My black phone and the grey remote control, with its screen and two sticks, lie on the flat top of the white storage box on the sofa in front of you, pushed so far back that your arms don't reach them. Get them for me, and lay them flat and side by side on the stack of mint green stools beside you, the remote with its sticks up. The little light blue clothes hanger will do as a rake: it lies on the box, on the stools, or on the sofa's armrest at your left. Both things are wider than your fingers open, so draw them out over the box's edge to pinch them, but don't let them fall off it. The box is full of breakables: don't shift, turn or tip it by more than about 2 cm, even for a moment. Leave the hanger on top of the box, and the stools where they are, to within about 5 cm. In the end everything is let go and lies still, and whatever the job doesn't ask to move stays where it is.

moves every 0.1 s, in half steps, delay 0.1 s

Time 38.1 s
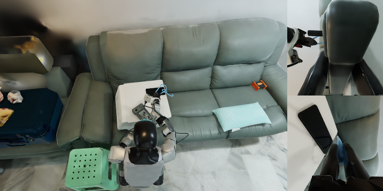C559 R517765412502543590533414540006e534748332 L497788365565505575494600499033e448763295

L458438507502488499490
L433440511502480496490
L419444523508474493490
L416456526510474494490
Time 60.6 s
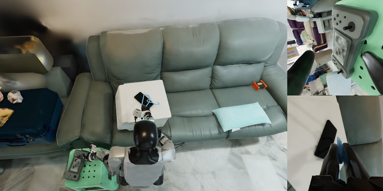C559 R490761383468545583524419553006e530761320 L378809298415553498553585491078e446761278

R493474546516460491494
R495470536516474497494
R497476527516484500494
R504482523514492501494
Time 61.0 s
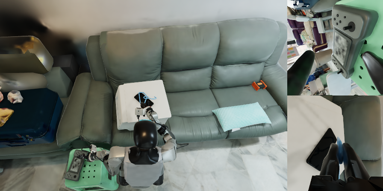C559 R488762388452546575507417556006e536758323 L378809298415553498553585491078e446761278

R507484523516494500494
R507484523514496501494
R508486522514498501494
R508486522514498501494
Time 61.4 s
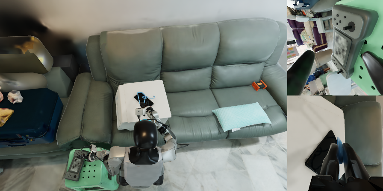C559 R487764389448546572503417555006e537758323 L378809298415553498553585491078e446761278

R510484523514498501494
R509482519513498502494
R509478516510500502494
R510476515510502502494
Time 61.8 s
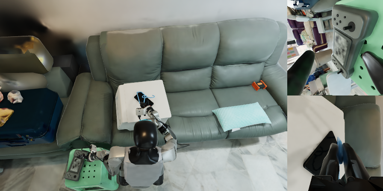C559 R487765390446545572501416553006e538758323 L378809298415553498553585491078e446761278

R509476513510504502494
R509476513510504502494
R509476513510504502494
R509478513510504502494
R506480510510502502494
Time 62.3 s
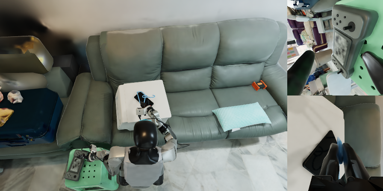C559 R488765391447544572502415553006e538758323 L378809298415553498553585491078e446761278

R502486506506500500494
R500492503
R498496501
hold
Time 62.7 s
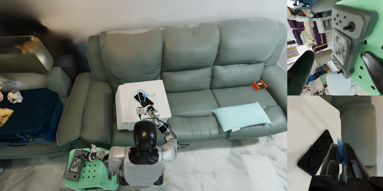C559 R488763392447542574503414550006e538757323 L378809298415553498553585491078e446761278

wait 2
R503514500
R503524500501502502494
R502530499
R502522499
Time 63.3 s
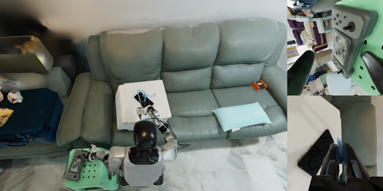C559 R489765392447541574503413550006e538758322 L378809298415553498553585491078e446761278

R497520497
R496520495
R496524495497500503494
R496524495
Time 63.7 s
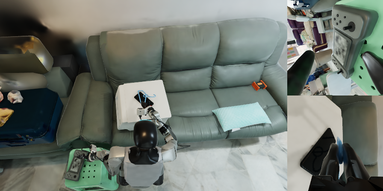C559 R489767392447540575504413549006e539759321 L378809298415553498553585491078e446761278

R496524495
R496520495
R496514495
R496510495
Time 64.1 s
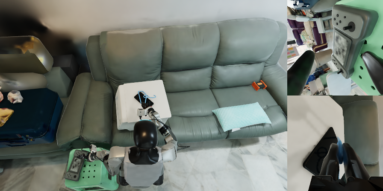C559 R489770392448540575504413549006e538760320 L378809298415553498553585491078e446761278

R495510494
R495510494
R495510494
R498510494
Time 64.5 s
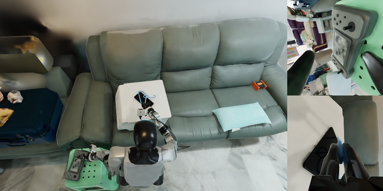C559 R489770392448539576505413549006e538760320 L378809298415553498553585491078e446761278

R498508494
R498508494
R499506496
R497504497
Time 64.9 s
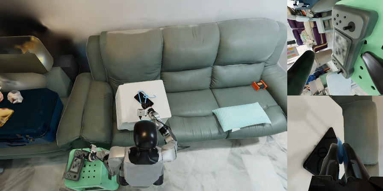C559 R489770392448539576505413548006e539760320 L378809298415553498553585491078e446761278

R497504497
R499504498
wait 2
R510502481498498501494
R519502464498496501494
R527496455500496503494
R534494457500498503494
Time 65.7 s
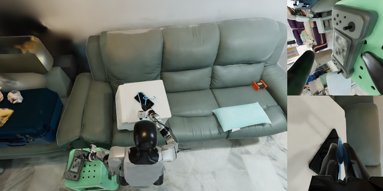C559 R490771387445540573505414550007e541761317 L378809298415553498553585491078e446761278

R534492457503496503493
R533488458504496505493
R521488476
R520486480
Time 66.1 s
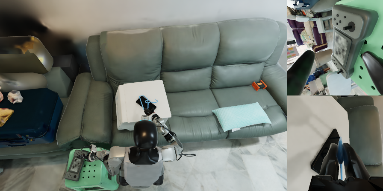C559 R495772379442540571505414552007e547763310 L378809298415553498553585491078e446761278

R523488480504500502493
R524488476
R519490489
R516490491506500500493
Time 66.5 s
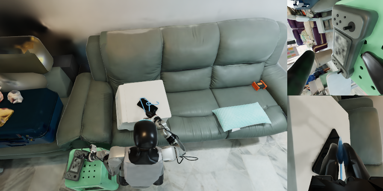C559 R497772374440539570505415552007e550763305 L378809298415553498553585491078e446761278

R516492494
R516492491
R516492491503500500493
R518492490
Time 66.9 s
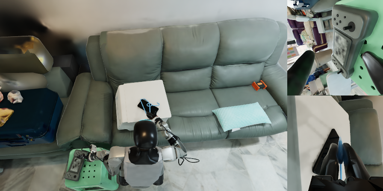C559 R499771372439539569504415552007e552762303 L378809298415553498553585491078e446761278

R516494491
R514494495
R511494501
R510494505
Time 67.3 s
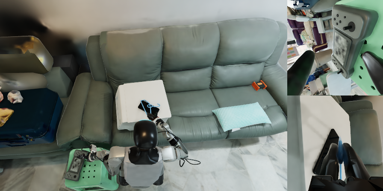C559 R500771370438539568504415552007e554762301 L378809298415553498553585491078e446761278

R510494505
R510496505
R510496505
R508496506
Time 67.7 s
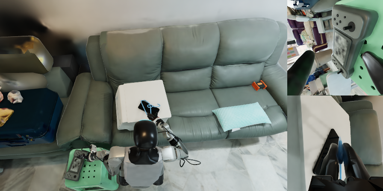C559 R500771369438539568504415552007e554762301 L378809298415553498553585491078e446761278

R508496506
R505498506
R503498503
hold
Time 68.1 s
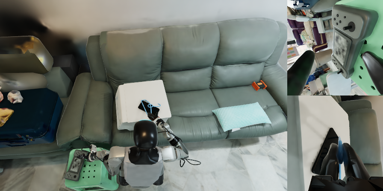C559 R501770370439538569504414551007e555761301 L378809298415553498553585491078e446761278

hold
R509504498505494488494
R516510497508486472494
R529510496508484469494
R537512494505486475494
R542510493502490485494
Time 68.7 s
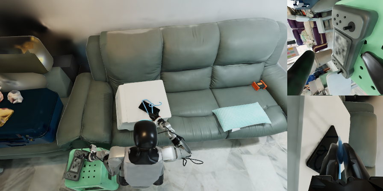C559 R504771370440542568489412546006e558758301 L378809298415553498553585491078e446761278

R540510491499492490494
R529508491498490494494
R515504492496492498494
R512504492497494500494
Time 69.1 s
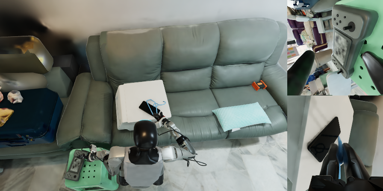C559 R512771370441546567481412544006e563753300 L378809298415553498553585491078e446761278

R511506491497494500494
R513506491497494497494
R515504492496494498494
R515504492496496498494
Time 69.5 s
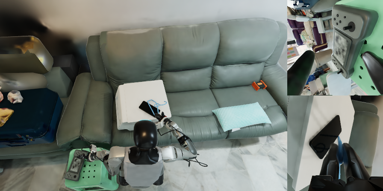C559 R515772369440546565479412543006e565751299 L378809298415553498553585491078e446761278

R515504492497496500494
R510504494
R506504495
R503504497
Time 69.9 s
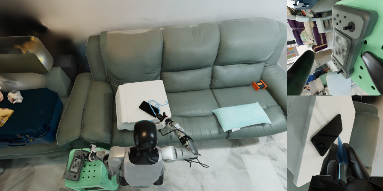C559 R517772369440547564478412543006e566750298 L378809298415553498553585491078e446761278

R500504497
R500504497
R500504497
R500504497
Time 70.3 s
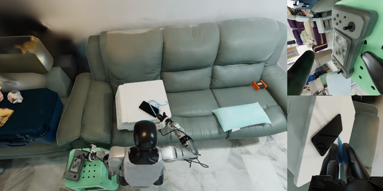C559 R517772369439547564478412543006e566750298 L378809298415553498553585491078e446761278

hold
R520502501499488498494
R540502503500478500494
R554504504500472500494
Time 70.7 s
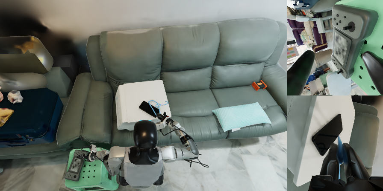C559 R519772369437547562476412542006e566748299 L378809298415553498553585491078e446761278

R556504504500472503494
R556506504498472501494
R558504502498472501494
R559506501500472500494
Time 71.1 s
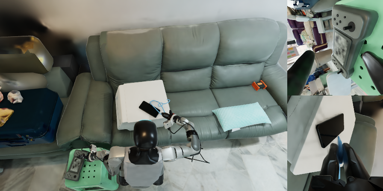C559 R528772371427547550469412537006e567743306 L378809298415553498553585491078e446761278

R557508498498472501494
R530514477494480502494
R515532450485488498494
R492506457495492504494
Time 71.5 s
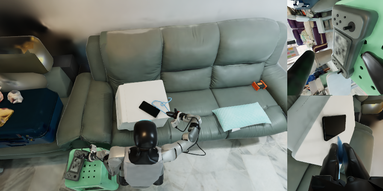C559 R536773370421546541465412531006e563740317 L378809298415553498553585491078e446761278

R485494468500490500494
R482494473501492502494e516488476
R484496482501494502494e512486484
R485498486501494502494
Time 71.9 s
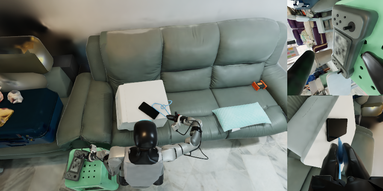C559 R536773365420547539464412531006e566741311 L378809298415553498553585491078e446761278

R484500485500494503494
R487500479498494501494
R486498478498492501494
R487496482500494503494
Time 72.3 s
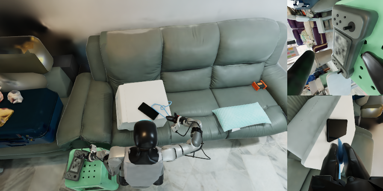C559 R534773363420546538464412530006e568739308 L378809298415553498553585491078e446761278

R489498488
R492498491
R495498494
R495498494
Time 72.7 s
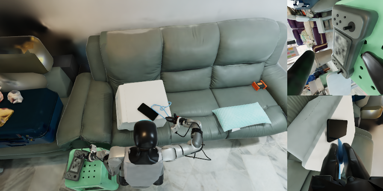C559 R534773362419546537463412530006e568739307 L378809298415553498553585491078e446761278

R495498494
R495498494
R496498495
R497500497
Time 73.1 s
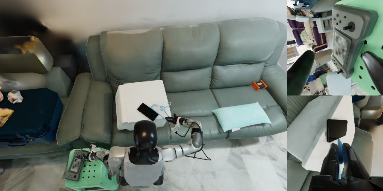C559 R533773361419546537463412530006e568739307 L378809298415553498553585491078e446761278

hold
hold
hold
hold
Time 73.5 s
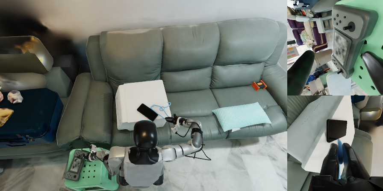C559 R533773361418545536464412530006e568739307 L378809298415553498553585491078e446761278

R495500488
R489500475
R487496479
R487494482
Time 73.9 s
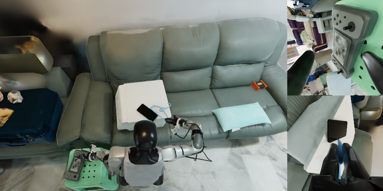C559 R532773358418545536464412530006e570738304 L378809298415553498553585491078e446761278

R490494482
R490496479
R492494488
R492494491
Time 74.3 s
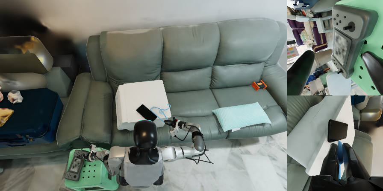C559 R531773355419546536464412530006e571737301 L378809298415553498553585491078e446761278

R494496490
R494496487
R494496484
R494496487
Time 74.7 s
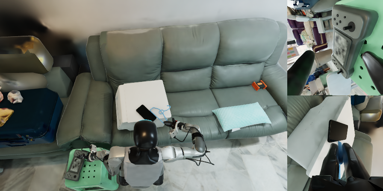C559 R530773353419546536464412530006e572736299 L378809298415553498553585491078e446761278

R496496493
R499496498
R500496500
hold
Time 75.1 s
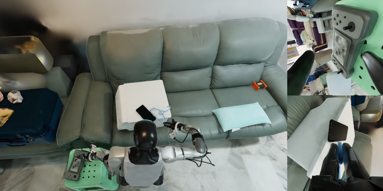C559 R529773352419546536463412530006e572735297 L378809298415553498553585491078e446761278

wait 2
R490494501
R480492504
R475494493
R477496483
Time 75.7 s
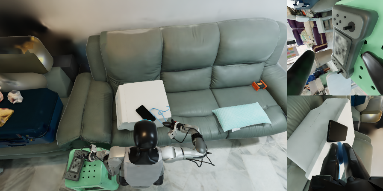C559 R527772352419546536463412530006e572734297 L378809298415553498553585491078e446761278

R482498479
R487496488
R489496491
R489496491
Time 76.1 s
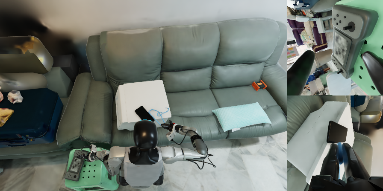C559 R525772348419546536464412530006e573733294 L378809298415553498553585491078e446761278

R489496488
R489496488
R488496489
R491498492
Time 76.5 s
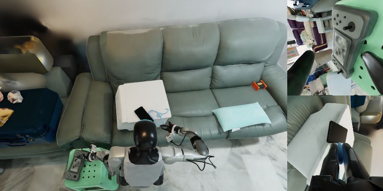C559 R523772346419546536463412530006e573731293 L378809298415553498553585491078e446761278

R495498497
hold
hold
hold
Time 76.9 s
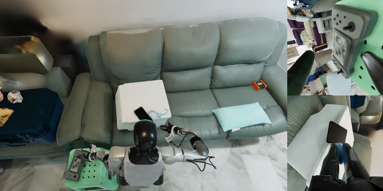C559 R522772345419546536463412530006e573731292 L378809298415553498553585491078e446761277

R502484527497504500494 L510488523503512503460
R506470553496510501494 L518474548505522506460
R511464565494514502494 L523468560505528509470
R504478565487520503494 L523468562505528509489
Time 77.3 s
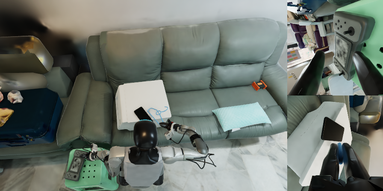C559 R522768351419546537463412530006e573731296 L380807302414551505550586488042e447761276

R492484570486522502494 L524470561505528509500
R485486580484526503494 L524468561505530509500
R492496555486520502494 L518478545505522506500
R491498556486520502494 L521482543505522506500
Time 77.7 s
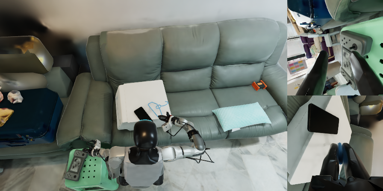C559 R519764362422547542468413538006e571735303 L383802311414546520544588483036e448761274

R488494566487522501494 L525480547505524506500
R479484582490524504494 L530476553507528508500
R492494558490518501494 L521482540505520506500
R490498559490516501494 L524486537507520508500
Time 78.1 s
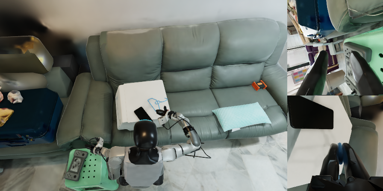C559 R516762372426549546473416547006e567739310 L387799319416543532538590480036e448760272

R484496567493516501494 L530486540507524508500
R475490583494518502494 L535484546508528509500
R490500559493516498494 L527488537507522505500
R492500560493516498494 L526488536507522505500
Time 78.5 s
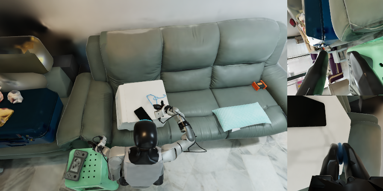C559 R511761383428550549478418552006e561742319 L391797324419538545532592479036e449760270

R483496568493514498494 L531488539508524506500
R475492583494516500494 L538486546509528508500
R489498560496514498494 L526488533505520506500
R491518548496512498494 L534488539507526508500
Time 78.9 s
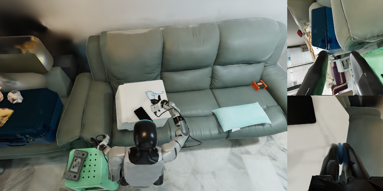C559 R507761393432552551481420557006e553742327 L396795330425534556526594479036e449759270

R490526549496510498494 L546486550511534509500
R484530533500506500528 L560484556514544509500
R504544510500506497528 L564488553512546508500
R505544493503502497520 L568490547509546508500
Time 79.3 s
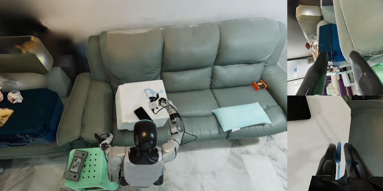C559 R505768399435554553484422561021e547742331 L404793338436526572517597480036e447758269

R499532493 L572492543511546506500
R498530491 L574492536510546505500
R498532491 L574494531508546503500
R498534491 L576494524510546502500
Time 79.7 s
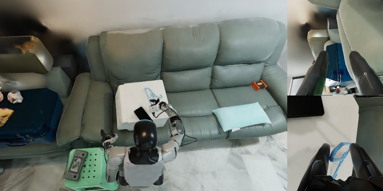C559 R506777396435555553484422561032e547745328 L415791345457519588507598483036e444757268

R499534493 L580496518510546502500
R498536491 L581498511508546501500
R496538493 L583498507507546499500
R517516480 L581498504507546499500
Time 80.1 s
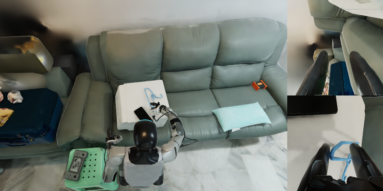C559 R507784394435554554484422560032e548748326 L428789349483513598501599487036e441756268

R539496466 L582500503507546499500
R548458466 L578500504504542499500
R538430477505500503500 L575500504504538499500
R528430483505500506500 L562500504504532499500
